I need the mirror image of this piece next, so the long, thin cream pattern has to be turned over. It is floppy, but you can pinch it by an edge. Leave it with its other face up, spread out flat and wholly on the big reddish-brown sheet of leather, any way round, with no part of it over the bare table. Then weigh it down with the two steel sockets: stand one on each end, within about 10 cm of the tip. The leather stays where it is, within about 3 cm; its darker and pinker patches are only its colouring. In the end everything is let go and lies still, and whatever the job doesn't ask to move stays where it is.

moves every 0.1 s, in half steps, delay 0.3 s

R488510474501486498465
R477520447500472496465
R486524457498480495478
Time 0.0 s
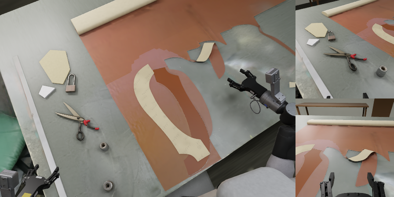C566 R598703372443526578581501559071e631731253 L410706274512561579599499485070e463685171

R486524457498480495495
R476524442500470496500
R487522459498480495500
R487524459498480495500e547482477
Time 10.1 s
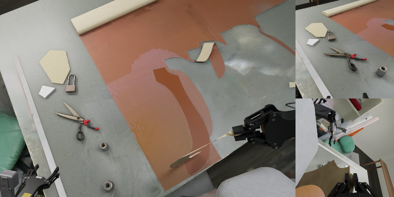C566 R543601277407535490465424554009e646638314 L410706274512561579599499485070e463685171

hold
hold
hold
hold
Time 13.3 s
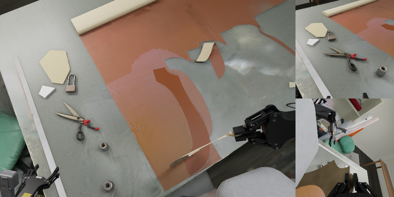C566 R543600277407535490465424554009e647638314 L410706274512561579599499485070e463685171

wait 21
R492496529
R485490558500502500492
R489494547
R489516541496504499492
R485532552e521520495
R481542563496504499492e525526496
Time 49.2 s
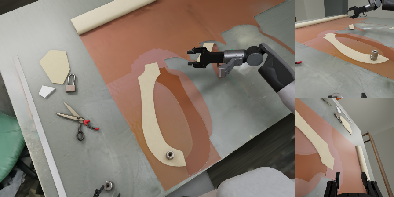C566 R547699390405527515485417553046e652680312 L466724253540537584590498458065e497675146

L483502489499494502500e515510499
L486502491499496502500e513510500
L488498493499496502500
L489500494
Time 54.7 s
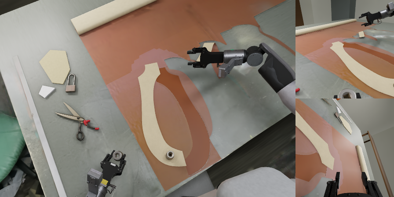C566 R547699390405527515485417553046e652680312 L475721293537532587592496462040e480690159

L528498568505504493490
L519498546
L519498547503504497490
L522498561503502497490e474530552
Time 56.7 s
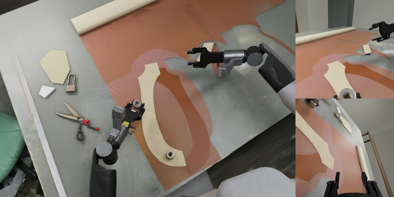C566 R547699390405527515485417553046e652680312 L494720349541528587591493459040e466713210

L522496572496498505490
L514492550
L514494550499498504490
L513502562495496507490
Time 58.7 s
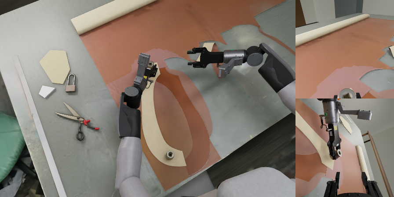C566 R547699390405527515485417553046e652680312 L508730403531540586594500466040e486705264

L503510499
L501508498
L501506498500500500526
L500504500500500500526
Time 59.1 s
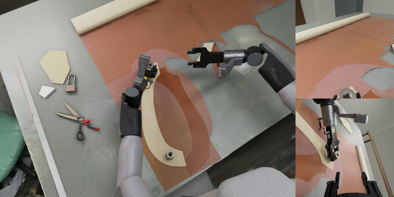C566 R547699390405527515485417553046e652680312 L508733403531540586594500466040e488705265

L500504500500500500520
L501506498
L501506498
L501506498
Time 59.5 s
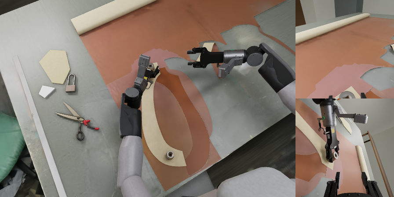C566 R547699390405527515485417553046e652680312 L508733403531540586594501466065e487705264

L498504499
L493470485
L488436468
L484412462
L485414460
L482418457
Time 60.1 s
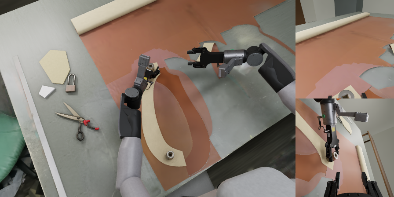C566 R547699390405527515485417553046e652680312 L507728400531541586594500466065e485706262

L481422453
L487454472
L495484492
hold
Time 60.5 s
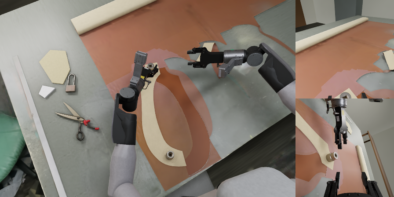C566 R547699390405527515485417553046e652680312 L504712391531541586594500466065e479706257

hold
hold
hold
hold
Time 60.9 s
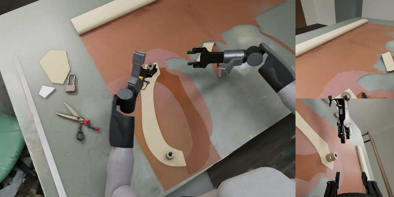C566 R547699390405527515485417553046e652680312 L503710390531540586594501466065e477707255

hold
hold
hold
hold
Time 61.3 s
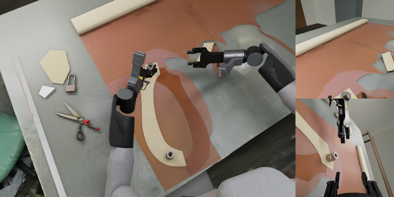C566 R547699390405527515485417553046e652680312 L503710390531540586594501466065e477707255

hold
hold
hold
hold
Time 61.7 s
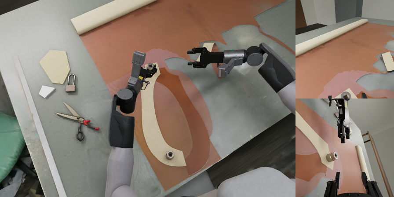C566 R547699390405527515485417553046e652680312 L503710390531540586594501466065e477707255

hold
hold
hold
hold
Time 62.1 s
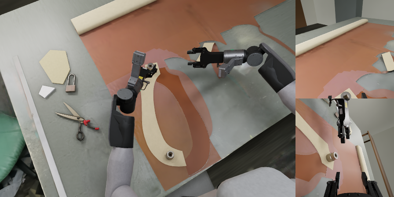C566 R547699390405527515485417553046e652680312 L503710390531540586594501466065e477707255

done
